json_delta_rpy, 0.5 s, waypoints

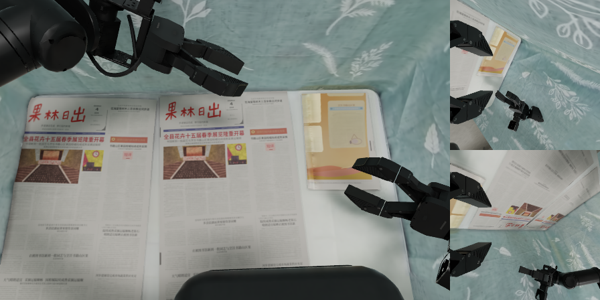R 256 -234 172, 52 77 -37, 55 3 83, 69. L 428 -12 281, -23 -88 -40, -87 0 50, 69. Camera 156 29 761, 28 -1 -96, -5 -100 0

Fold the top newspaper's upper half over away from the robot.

{"done": true}
